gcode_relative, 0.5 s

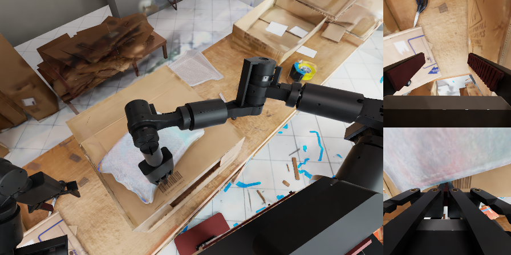R 272 127 338, 1 -1 -100, 19 -98 1, 0. L 371 478 319, -1 1 -100, 5 -100 -1, 86. Camera 28 137 1110, 45 -23 -86, -46 -89 0

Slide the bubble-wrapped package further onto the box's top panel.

T1 G91 G1 X1.6 Y4.5 Z0.6 A0.5 B-0.8 C-0.4 S0.0
